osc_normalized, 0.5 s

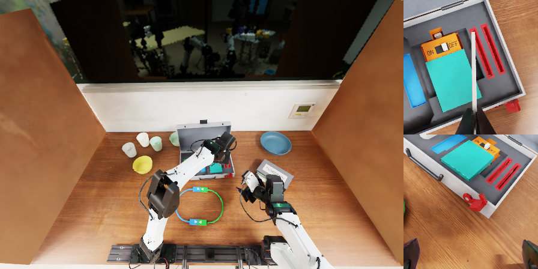R 277 -171 130, 68 48 -56, 66 -73 18, 77. L 400 -61 175, 47 -17 -87, -27 -96 5, 3. Camera -75 20 878, 68 2 -74, 1 -100 -2

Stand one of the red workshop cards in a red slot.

[-0.189, -0.316, -0.075, 0.160, 0.524, -0.618, -0.64, 0.102, -0.179, -0.091, 0.010, -0.083, 0.200, 1.00]
